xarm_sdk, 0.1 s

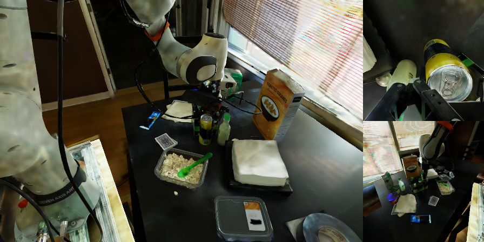R 533 40 134, 0 0 -100, -44 90 -1, 58. Camera 151 -395 629, 39 65 -65, 85 -52 -1
arm.set_servo_cartesian([532.7, 39.5, 134.3, -179.7, 0.1, -154.2])
arm.set_gripper_position(560)

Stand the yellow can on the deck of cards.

arm.set_servo_cartesian([483.5, 65.6, 163.3, -180.2, -0.1, -169.4])
arm.set_gripper_position(177)
